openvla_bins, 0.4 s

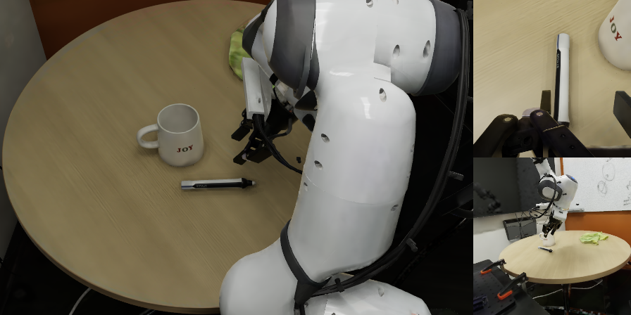R 3 -18 1372, -59 54 61, -8 -78 62, 58. Camera 1168, 0 -63 -77

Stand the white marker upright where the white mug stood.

136 143 134 126 121 142 167
